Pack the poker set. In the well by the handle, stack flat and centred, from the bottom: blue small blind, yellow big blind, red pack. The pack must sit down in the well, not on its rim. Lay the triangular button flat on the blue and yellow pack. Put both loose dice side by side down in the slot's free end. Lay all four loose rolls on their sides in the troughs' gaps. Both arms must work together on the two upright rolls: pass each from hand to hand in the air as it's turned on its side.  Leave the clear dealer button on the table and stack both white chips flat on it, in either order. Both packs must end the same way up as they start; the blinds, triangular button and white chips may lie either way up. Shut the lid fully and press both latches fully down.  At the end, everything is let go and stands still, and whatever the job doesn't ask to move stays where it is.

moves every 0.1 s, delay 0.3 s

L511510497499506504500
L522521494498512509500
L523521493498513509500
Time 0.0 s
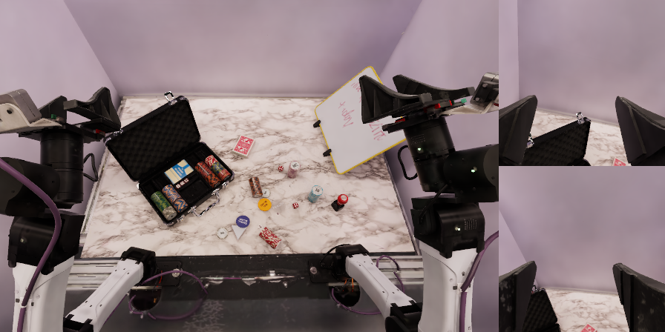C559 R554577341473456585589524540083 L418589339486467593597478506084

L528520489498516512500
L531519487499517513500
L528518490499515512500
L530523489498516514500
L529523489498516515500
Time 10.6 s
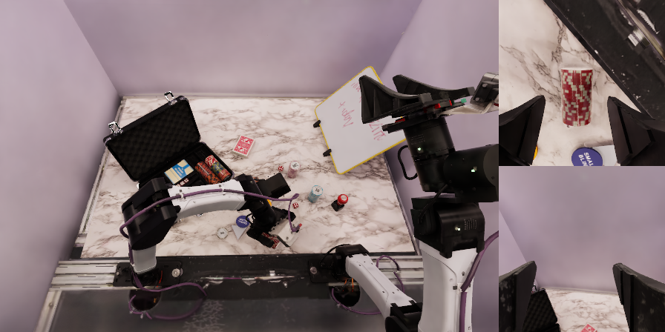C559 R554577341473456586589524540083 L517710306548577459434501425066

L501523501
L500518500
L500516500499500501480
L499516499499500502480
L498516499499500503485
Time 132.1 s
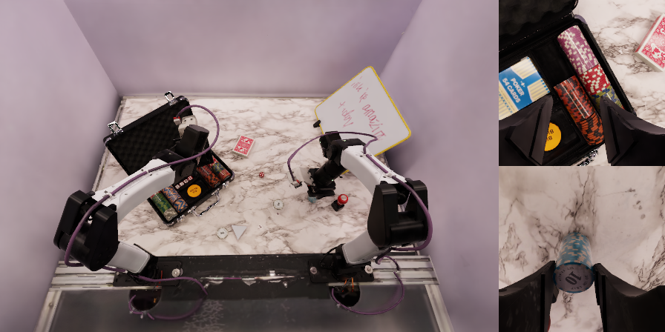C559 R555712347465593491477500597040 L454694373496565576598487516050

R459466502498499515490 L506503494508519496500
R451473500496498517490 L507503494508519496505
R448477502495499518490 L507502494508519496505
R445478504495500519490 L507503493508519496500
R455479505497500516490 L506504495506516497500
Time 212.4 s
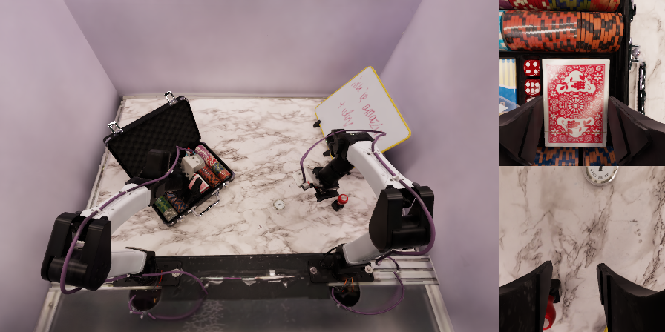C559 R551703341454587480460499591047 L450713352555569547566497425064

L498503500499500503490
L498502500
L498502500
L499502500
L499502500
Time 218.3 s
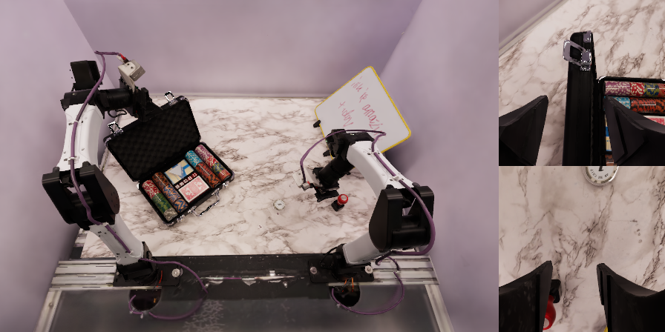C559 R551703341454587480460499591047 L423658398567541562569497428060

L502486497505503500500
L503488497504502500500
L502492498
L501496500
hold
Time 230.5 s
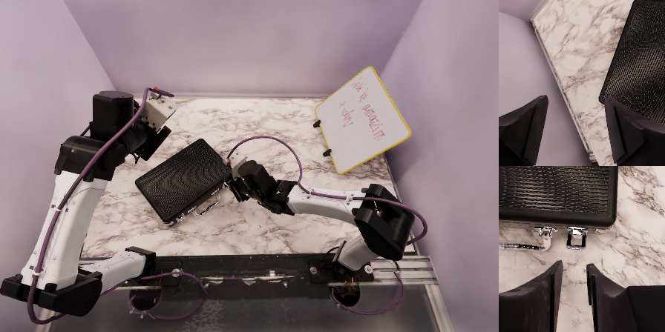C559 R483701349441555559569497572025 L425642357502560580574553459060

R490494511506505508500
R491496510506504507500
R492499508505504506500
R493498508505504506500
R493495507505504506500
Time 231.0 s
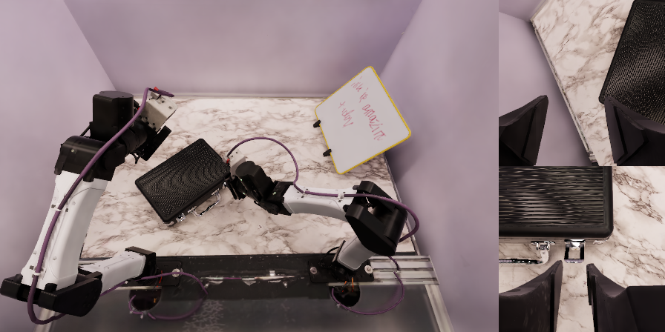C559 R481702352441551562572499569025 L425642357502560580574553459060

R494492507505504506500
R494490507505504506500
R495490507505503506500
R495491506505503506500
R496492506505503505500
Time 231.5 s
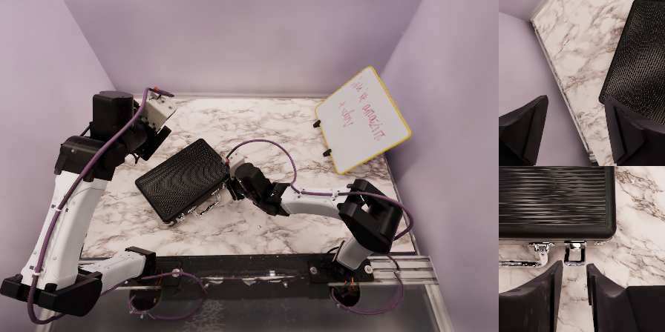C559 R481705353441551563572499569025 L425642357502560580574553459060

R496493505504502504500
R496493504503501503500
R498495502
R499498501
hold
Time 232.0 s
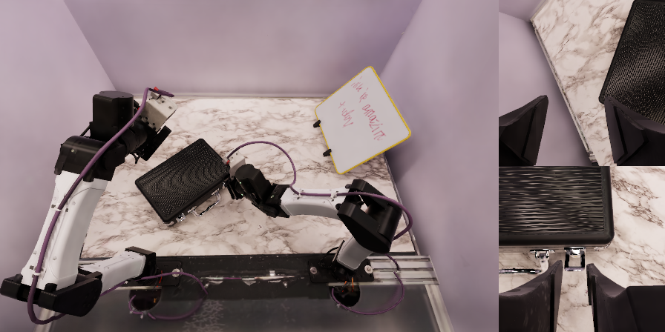C559 R480703354441546566574499567025 L425642357502560580574553459060

hold
R501501499
R501502499
R501502499
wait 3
R498507502499500499492
R495512504498500499492
R496519502498500499494
R497520501
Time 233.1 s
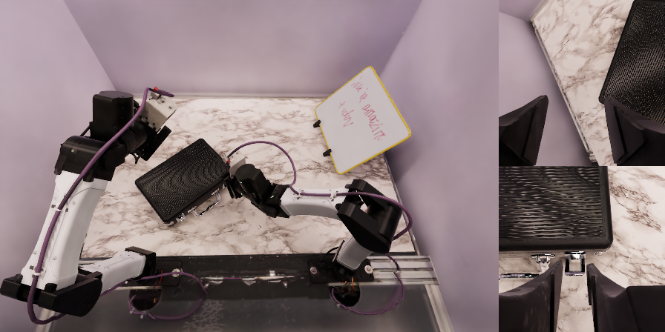C559 R479702355440544567574499567024 L425642357502560580574553459060

R498518499
R499520499501500503500
R498521500501500503500
R497519501501500503500
R495511502501500504500
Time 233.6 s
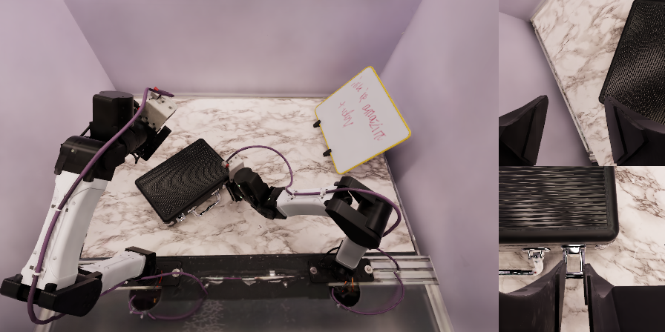C559 R480710354442548566574498567017 L425642357502560580574553459060

R492503505502500505500
R490498508502500505500
R489496509502500504500
R488495510501500503500
R487491510501499504500
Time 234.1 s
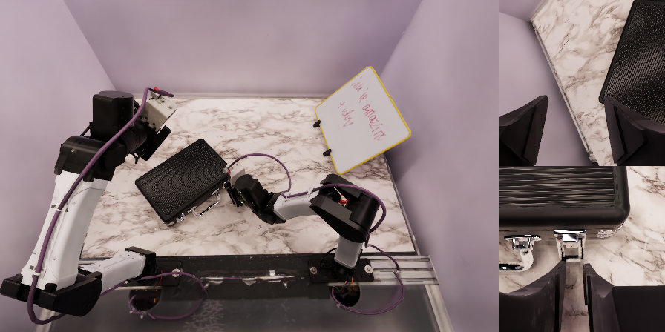C559 R480719354442548566574498567017 L425642357502560580574553459060

R486489511502499504500
R485490512501499504500
R486490512502500504500
R488490511502500503500
R491490509502500503500
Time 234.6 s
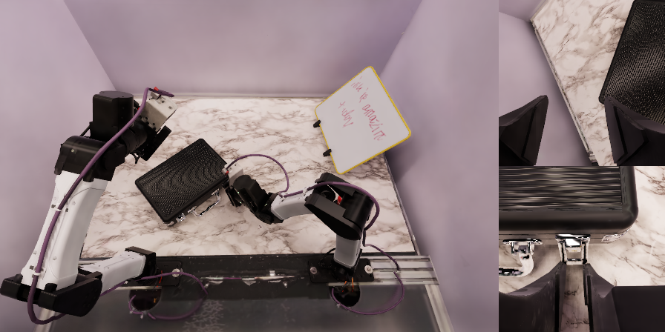C559 R479721354442548565574498567017 L425642357502560580574553459060

R492490508501500503500
R492490508501500503500
R492490508501500503500
R494490508
R496493505
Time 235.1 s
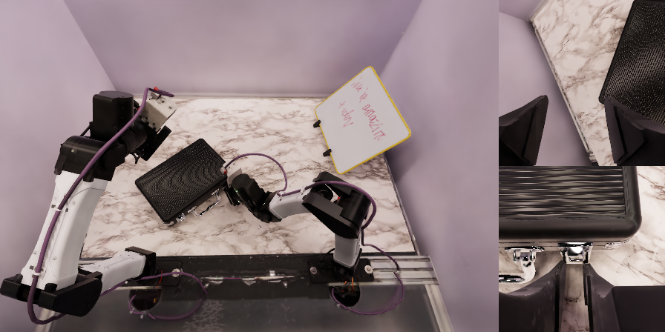C559 R477720355441548565574499567017 L425642357502560580574553459060

R497494504
R497494504
R497494504
R497494504
R497494503
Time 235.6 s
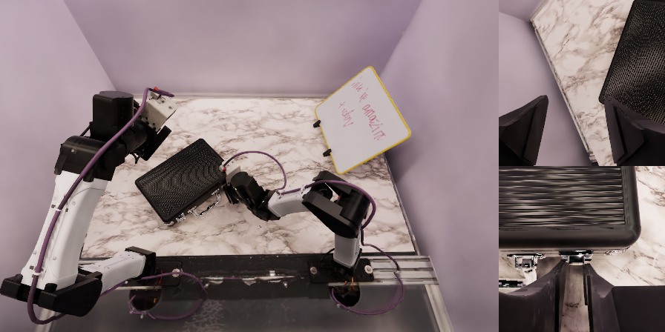C559 R476720356441548565574499568017 L425642357502560580574553459060

R497494503
R497494503
R497494503
R497494503
R497494503
R505481491
R514467479
R507447473
R500432469
R488447460498500496500
R481474454494500490500
R483507452492501485500
R487525454492502483500
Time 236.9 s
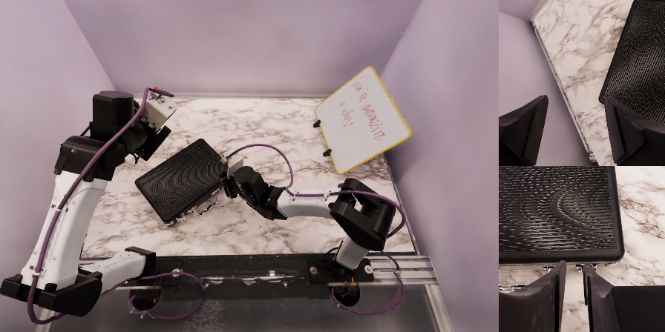C559 R473696354436535568574504567017 L425642357502560580574553459060

R488534459493503483500
R487538462494504483500
R485535463495504485500
R484532463496504487500
R484531465497503487500
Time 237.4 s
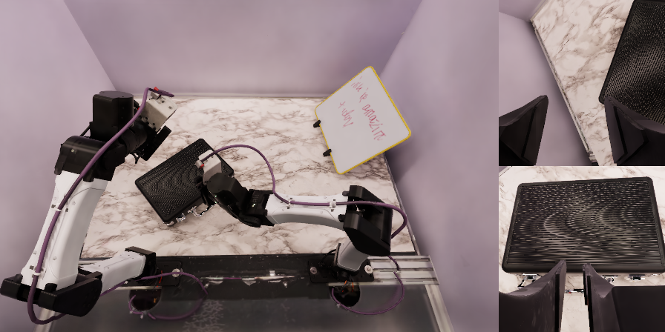C559 R457684340433535566572507569017 L425642357502560580574553459060

R486532466498503487500
R490532469498503487500
R497531475499503487500
R506537482499503487500
R513541489500503487500
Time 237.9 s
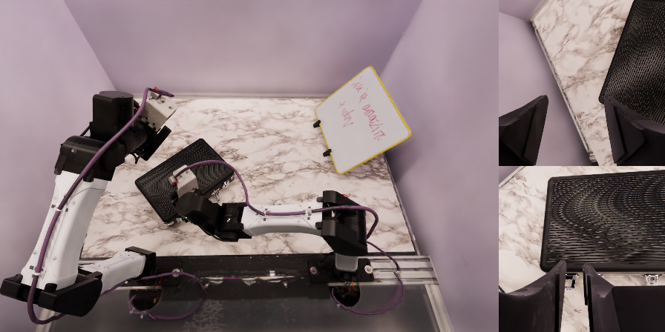C559 R443685328434537565572508569017 L425642357502560580574553459060

R516545491500502487500
R515544491500501487500
R515542490500501488500
R516543489500501488500
R517543488500501488500
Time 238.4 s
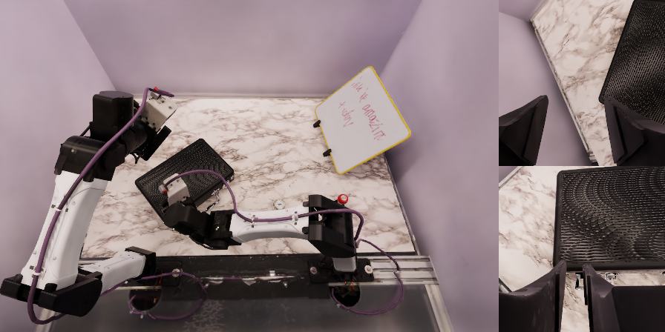C559 R438689325436538566574507567017 L425642357502560580574553459060

R518544488500500487500
R519546489499500487500
R520543489499500487500
R520540490499500487500
R520538490500500487500
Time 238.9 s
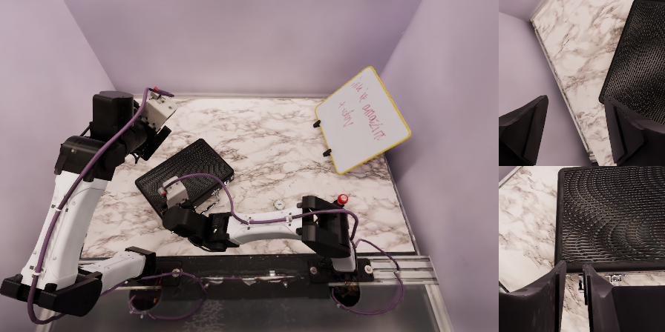C559 R437692324435538567574508567017 L425642357502560580574553459060

R520537490500500487500
R521537490500500486500
R521538490500500486500
R520535491500500486500
R516526494500500489500
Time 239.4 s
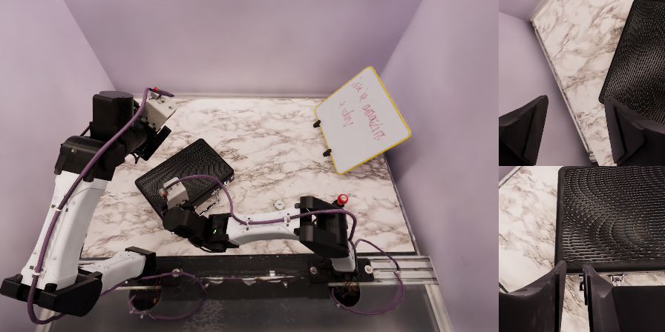C559 R437693324435537567574508567017 L425642357502560580574553459060

R511514498500500493500
R506504500500501497500
R502499501
R500497501
R498496500
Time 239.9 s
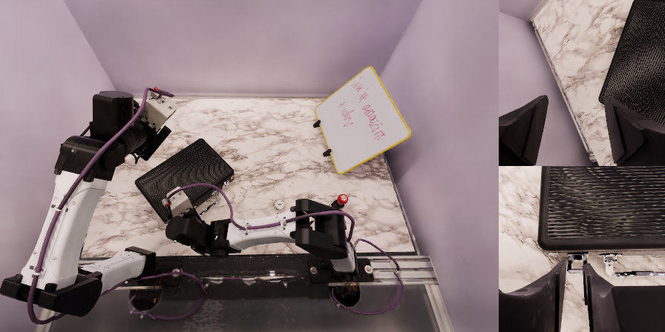C559 R442703321440545566574500567017 L425642357502560580574553459060

R498496500
R498496500
R498496500
R498496500
R498496500
R498496500
R498496500
R495502503
R492508507
R493517505
R495526502
R498531498
R501534498
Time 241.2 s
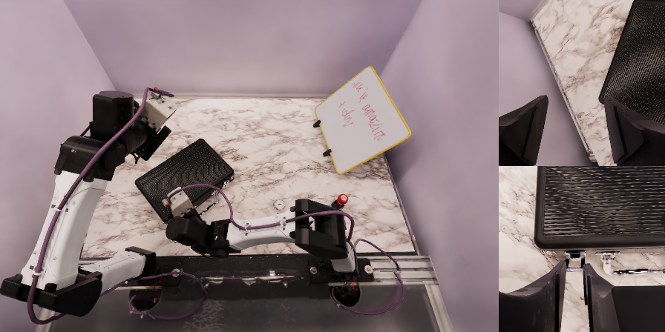C559 R442704322441545567575499567017 L425642357502560580574553459060

R502531500
R500529502
R499526504
R499520504
R498515505
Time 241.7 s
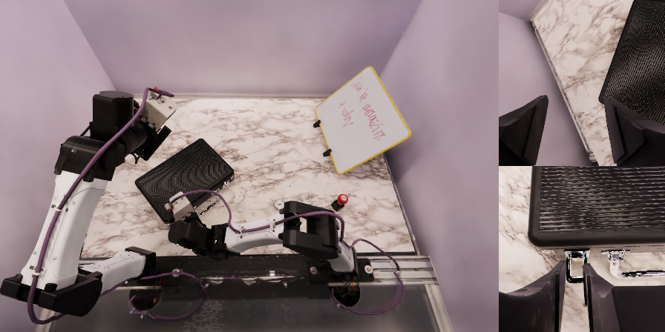C559 R441711322440544567575500566017 L425642357502560580574553459060

R497511506
R496509507
R494509508
R493507510
R491505511
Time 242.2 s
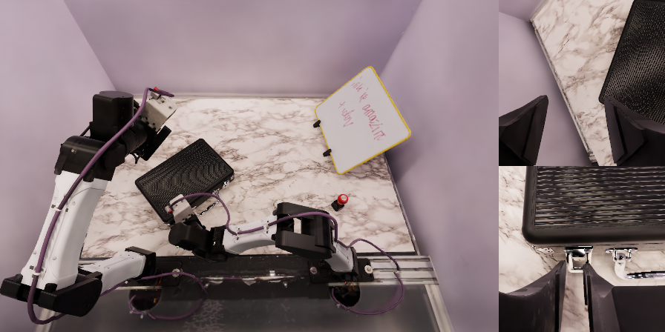C559 R441715322440544567575500566017 L425642357502560580574553459060

R492503510
R494502509
R495501508
R495501508
R495501508
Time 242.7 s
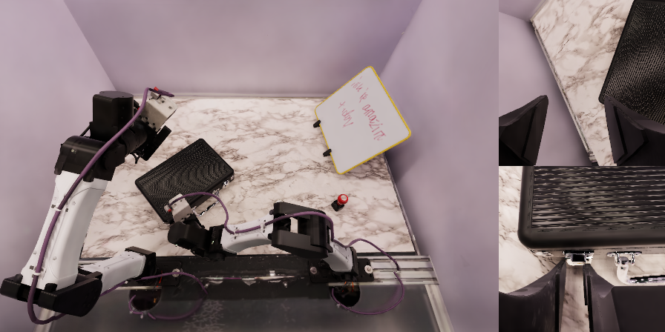C559 R440717323441545567575500566017 L425642357502560580574553459060

R495501508
R495501507
R496499508
R496496508
R496493506501500503500
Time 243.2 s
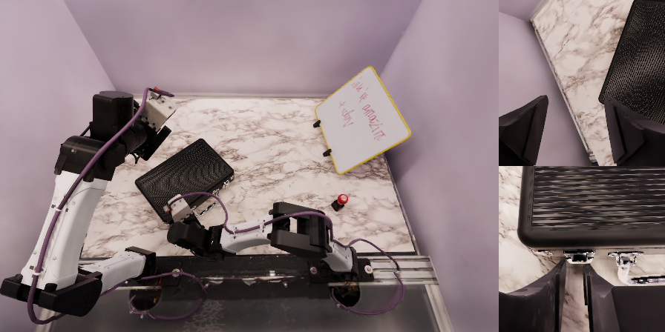C559 R439718323441546566574499567017 L425642357502560580574553459060

R495490504501500504500
R496490504501501504500
R496490504501501504500
R506481493501501504500
R516471483501501504500
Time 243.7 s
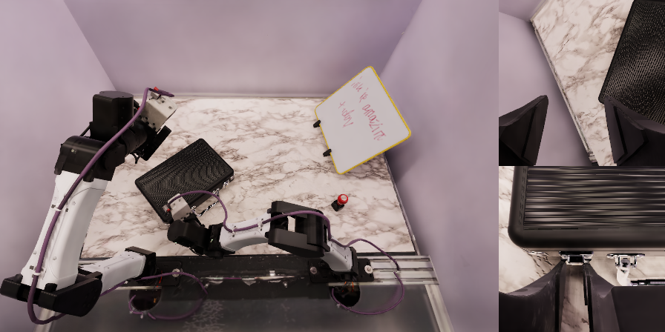C559 R440720324441548565573498568017 L425642357502560580574553459060

R519466482501501504518
R523463482500501503518
R529477484499500500529
R537497484498500495517
R536514483498499491512
R535518484498499491511
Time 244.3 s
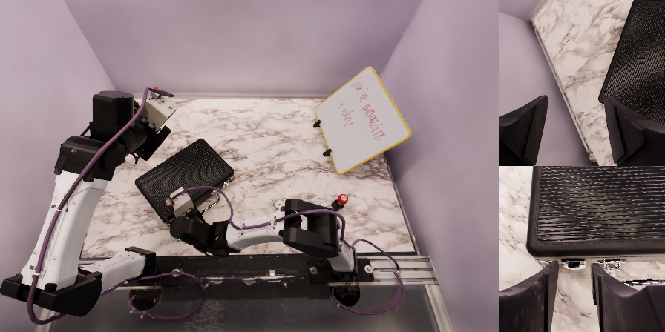C559 R441706325438540567574503567036 L425642357502560580574553459060

R533518485498499491510
R535519486498499491507
R531515486498499493500
R528513486498498494500
R526514486498498494500
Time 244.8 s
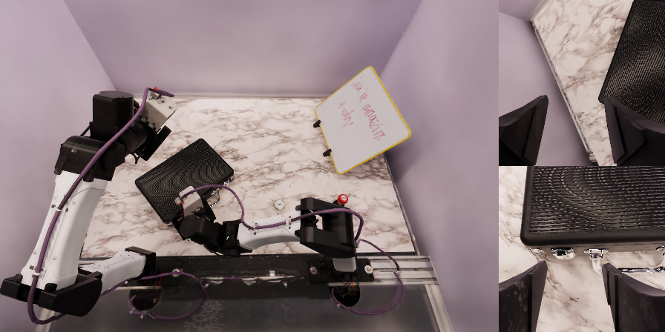C559 R448704324438540568575503566059 L425642357502560580574553459060

R526515486498498493500
R525516487498498493500
R525516487498498492500
R523516487498498492500
R520516487498498493500
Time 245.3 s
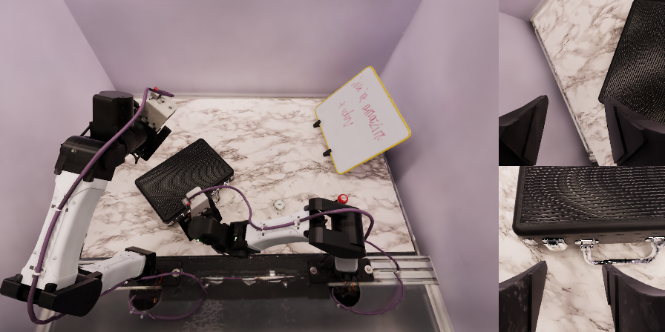C559 R452704323438540568575504566059 L425642357502560580574553459060

R519517487498498492500
R518519487498498492500
R518518487498498492500
R518518487498498492500
R516516488498498492500
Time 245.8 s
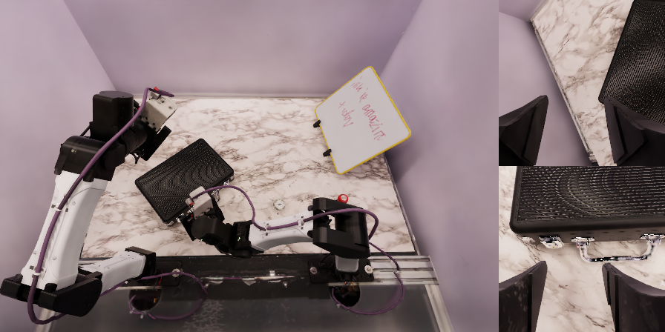C559 R454703323438539568575504566059 L425642357502560580574553459060

R511511491498499494500
R506508493499499496500
R503506494
R502504497
hold
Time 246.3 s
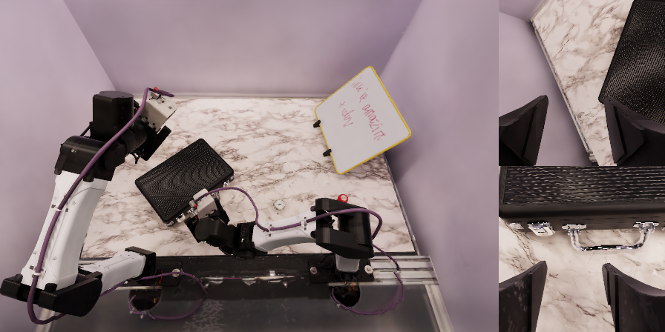C559 R458706322440543567575501567059 L425642357502560580574553459060

hold
hold
hold
hold
hold
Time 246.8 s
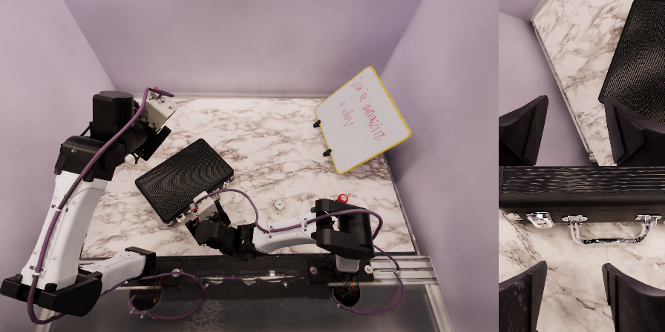C559 R459708321440545566574499567059 L425642357502560580574553459060

hold
hold
hold
hold
hold
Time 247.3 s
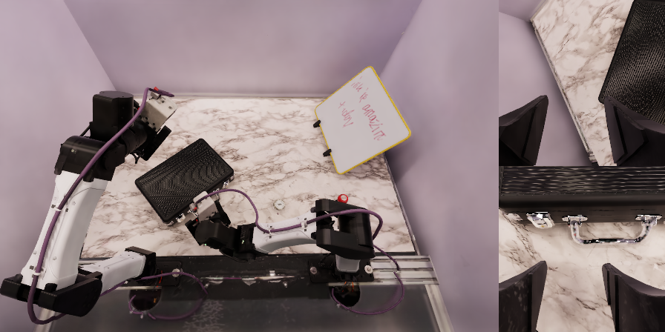C559 R459708321440545566574499567059 L425642357502560580574553459060

hold
hold
hold
hold
hold
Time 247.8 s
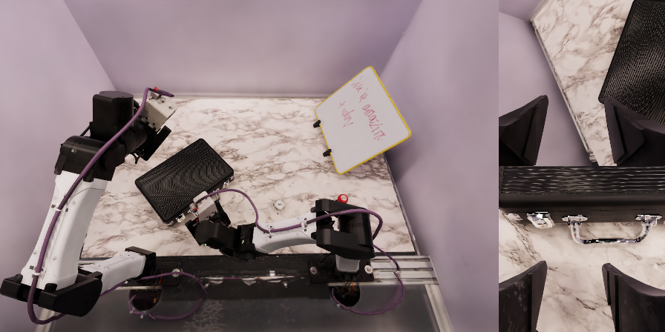C559 R459708321440545566574499567059 L425642357502560580574553459060

done
